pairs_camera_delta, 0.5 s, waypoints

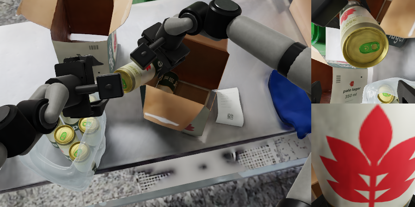R -8 -91 933, -37 55 75, -71 -68 15, 56. L -113 -43 789, 47 -19 86, 14 98 14, 70. Camera 1100, 0 -44 -90

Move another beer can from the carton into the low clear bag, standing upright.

R: position x=-10 y=-2 z=-10 rotation rx=-4.5 ry=-4.3 rz=+6.3 grip=-14 | L: position x=+7 y=-6 z=-10 rotation rx=+1.7 ry=+1.5 rz=-1.1 grip=+1
